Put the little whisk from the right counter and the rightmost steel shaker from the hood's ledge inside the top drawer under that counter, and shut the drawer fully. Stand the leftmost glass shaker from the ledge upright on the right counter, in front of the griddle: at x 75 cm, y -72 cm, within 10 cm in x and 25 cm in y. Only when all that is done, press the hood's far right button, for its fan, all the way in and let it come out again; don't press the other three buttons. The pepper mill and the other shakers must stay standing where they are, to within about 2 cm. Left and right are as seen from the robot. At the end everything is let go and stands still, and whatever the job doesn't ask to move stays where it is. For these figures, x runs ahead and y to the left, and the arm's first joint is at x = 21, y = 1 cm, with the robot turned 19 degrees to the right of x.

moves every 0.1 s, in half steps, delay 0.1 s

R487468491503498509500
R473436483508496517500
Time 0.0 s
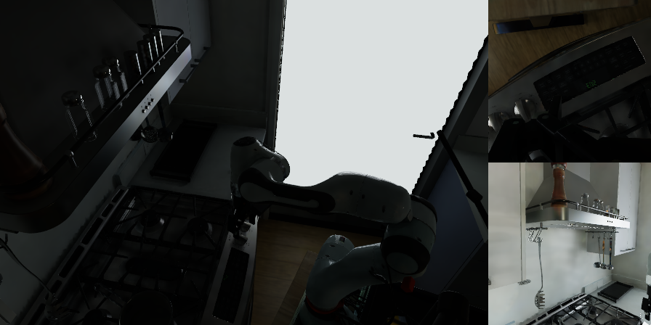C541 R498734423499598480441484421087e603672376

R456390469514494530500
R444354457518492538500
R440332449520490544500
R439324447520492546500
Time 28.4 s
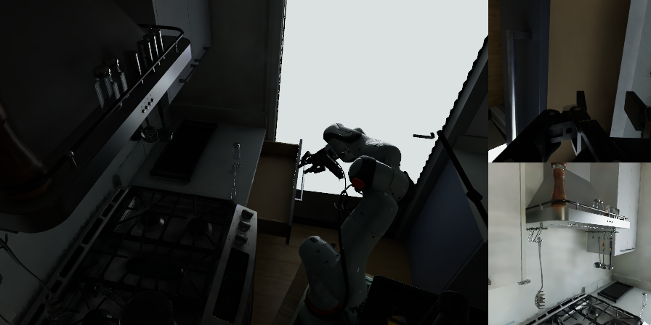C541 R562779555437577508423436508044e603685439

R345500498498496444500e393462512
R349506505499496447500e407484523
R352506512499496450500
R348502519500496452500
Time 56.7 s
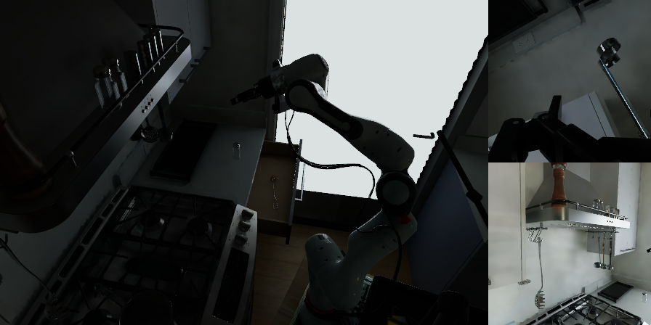C541 R488660517416551518460463416087e612681424

R462296426532462547500
R464296427532462547500
R466296428530462546500
R469296430530462546500
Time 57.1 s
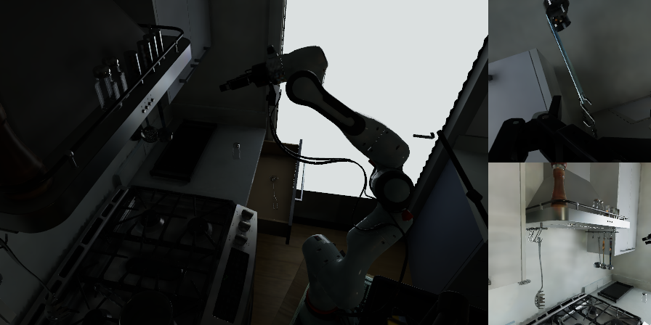C541 R476637503406533507482470406087e609682430

R472296432530464546500
R473296435530464546500
R471298438530466546500
R467300443528466544500
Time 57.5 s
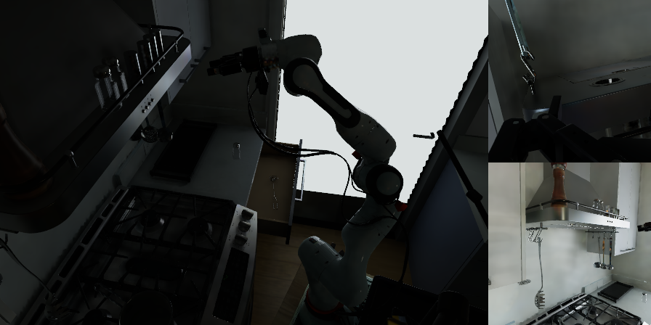C541 R466613489402516492505482402087e600682438

R458316461524472540500
R449336479522480533500
R446368503515488524500
R449390517511494516500
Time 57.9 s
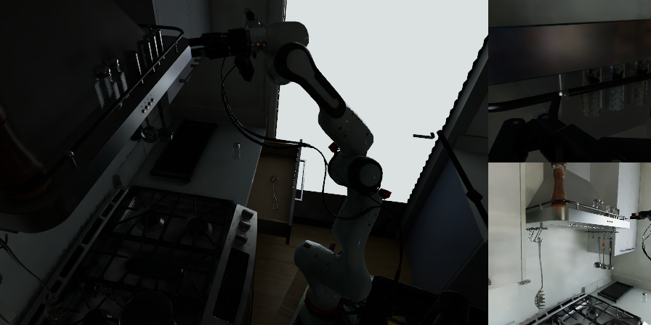C541 R455593478403502477523494403087e583680444

R480416528509498513500
R510434533505502510500
R534450536503504509500
R543464540503504507500
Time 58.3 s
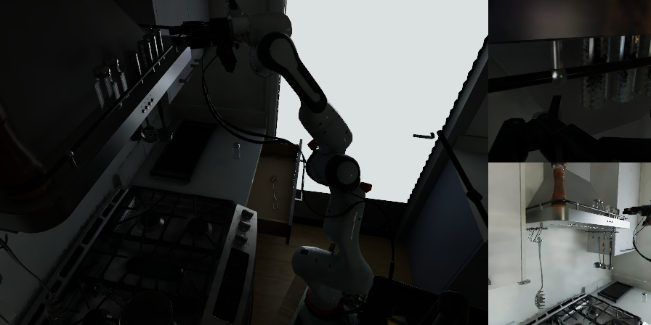C541 R445585476403499474526498403087e567678443

R542474539503504507500
R536480537501502506500
R531480534501502506500
R526482526
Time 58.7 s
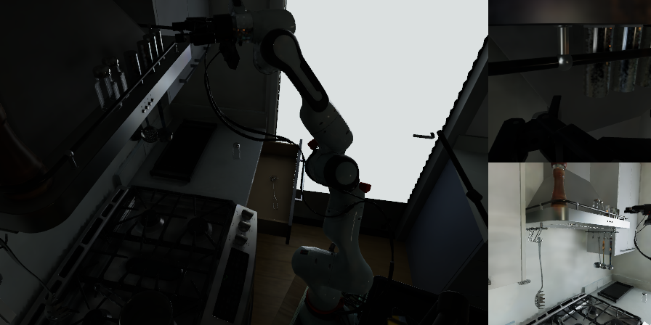C541 R448583478403499475525499403087e566677442

R518484516
R509490508
R502496501
hold
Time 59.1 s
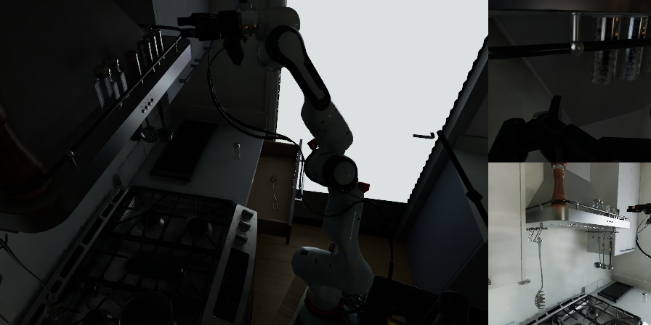C541 R451581481403497476525500403087e565677442

R497502498
hold
hold
hold
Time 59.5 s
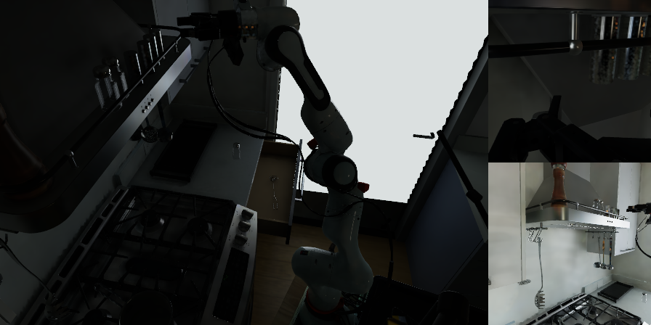C541 R450581481403497475525500403087e564677442

R483506494498496503500
R466510486497490505500
R455512481498488506500
R446514480497488508500
R449510484497490508500
R453510489497494508500
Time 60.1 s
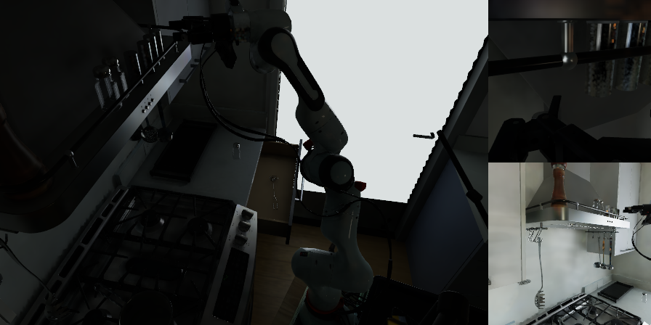C541 R444582478404496471529500404087e562678443

R456508491498496506500
R456508491498498506500
R468506494
R479504499
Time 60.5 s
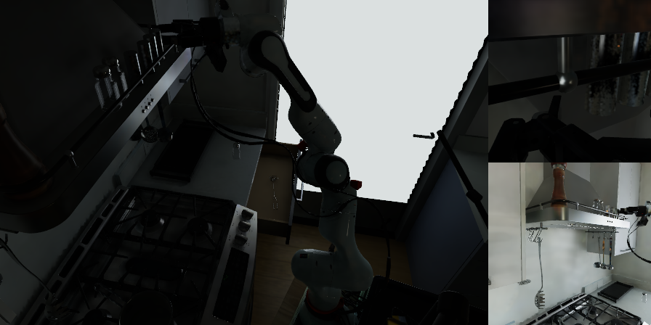C541 R438584475405495469531500405087e558678443

R492504502
R497504505
R497504505499500502460
R497504505499500502460
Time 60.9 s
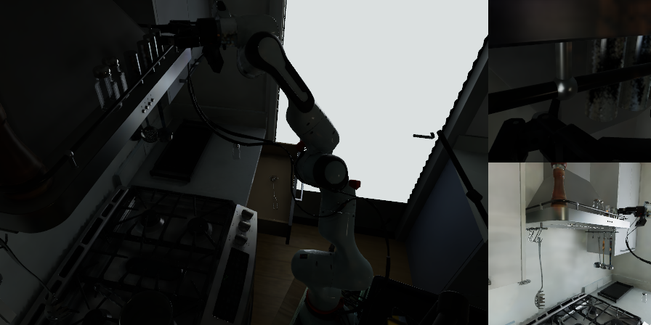C541 R436584475405494469531500405086e558679443

R496504502499500502460
R496504502499498502460
R498504499500498500460
R501500498500498500460
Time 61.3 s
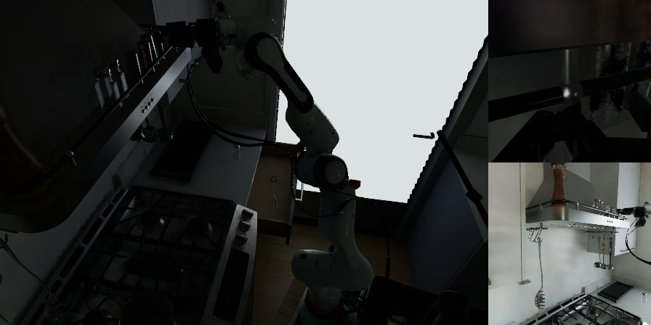C541 R436584476405493470530499405048e558679443

R502498497500498500460
R503496495502498501468
R503496495502498501468
R502498497500500500468
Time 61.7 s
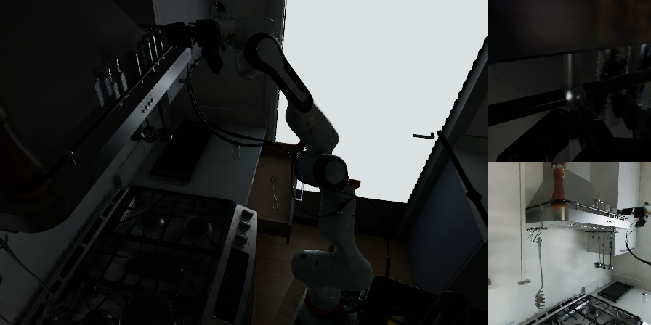C541 R436584476405493469531500405032e558679444

hold
hold
hold
hold
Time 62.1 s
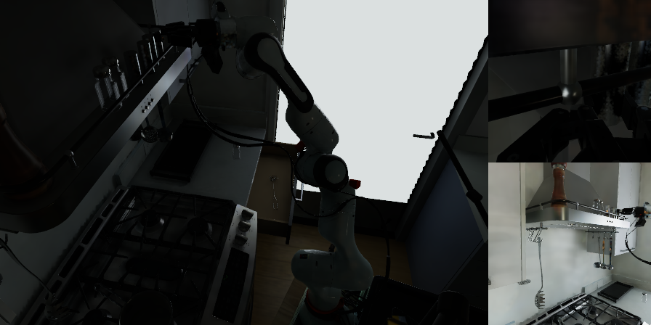C541 R436584475405493469531500405032e558679444

R502484501497500505490
R502466504495500511490
R504450505493500519490
R505438508492500523490
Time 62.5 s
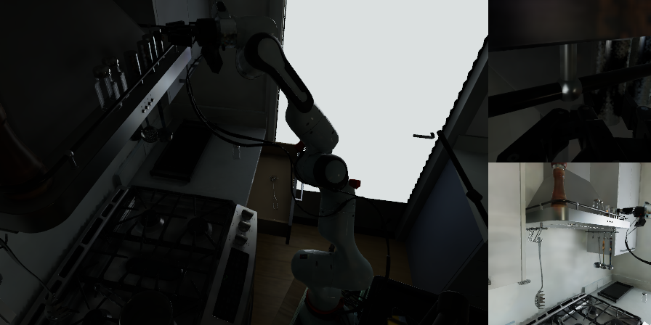C541 R436583476405491469531500405032e557679444

R506434509492500523490
R508434510494500525490
R508448510495500518490
R506464509497500512490
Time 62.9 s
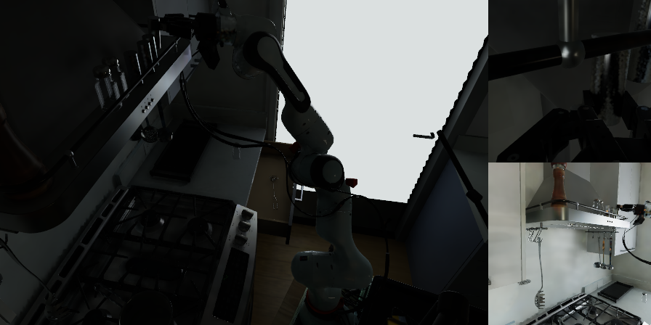C541 R436575476407480469532499405032e554680443

R505478508499502509490
R503486509500502504490
R503488507
R503490507
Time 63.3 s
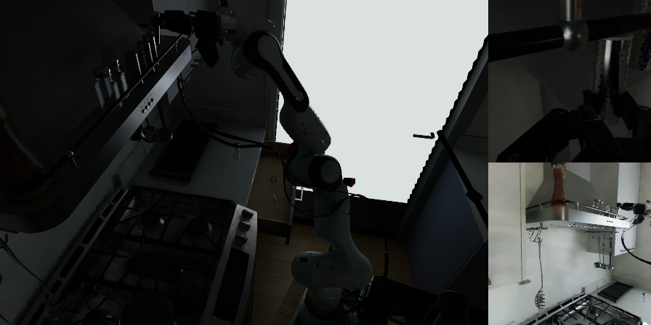C541 R437573476408477469532499405032e552680443

R501492503
R499496502
hold
R501496498
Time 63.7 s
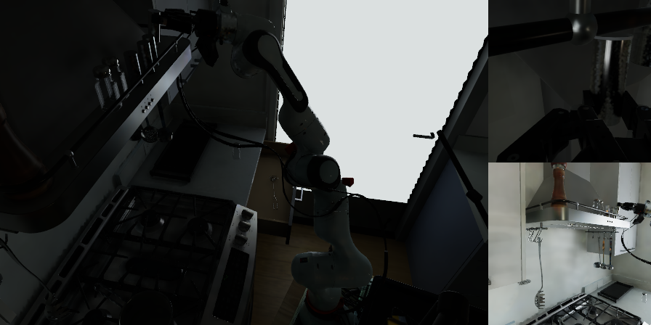C541 R437572477408476469532499405032e551680443

R502496497
R503498495
R502500497
R501504498
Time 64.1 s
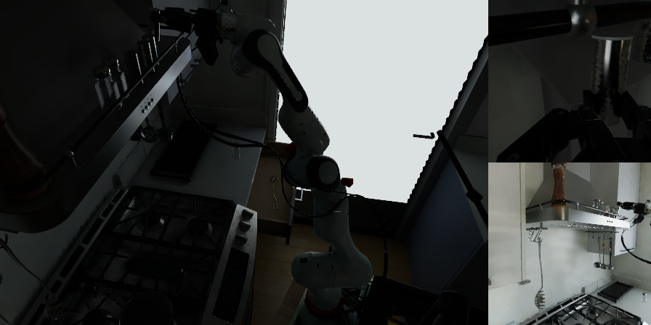C541 R437571477408475470531500405032e550680442

R500506500
R499504502
R499504502
hold
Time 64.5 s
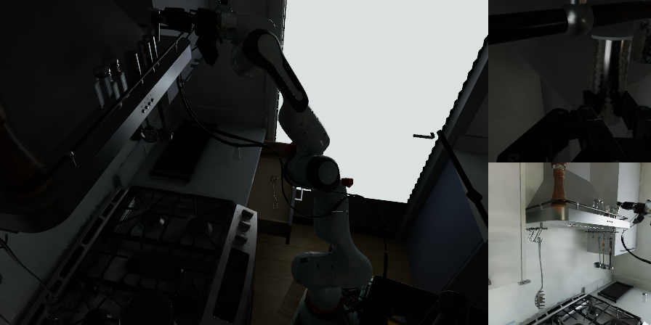C541 R437571477408476470531500405032e550679442

hold
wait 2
R538500503
R575500505
R628506508
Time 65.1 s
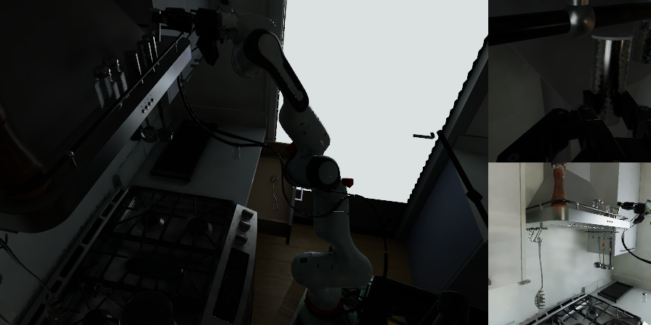C541 R439571477408476470531500405032e553680442

R663514510
R668552516499502490490
R661586516500502481490
R625632516501502472490
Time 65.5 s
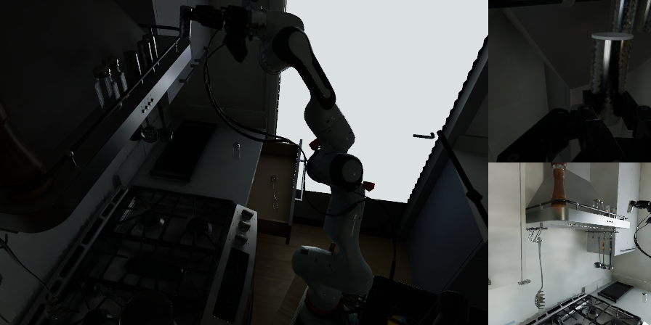C541 R460572482406479472528499404032e572680446

R596662517501502465490
R570680517502504461490
R556684517503504459490
R551684516503506459490
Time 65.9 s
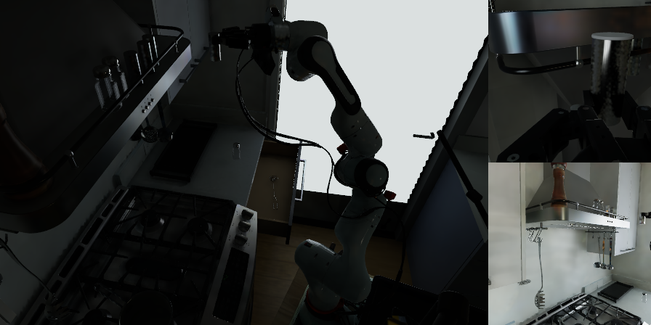C541 R475595490403497475525495403032e594686446

R550680518503508459490
R549682524504510457490
R549682527504510457490
R550680530505512456490
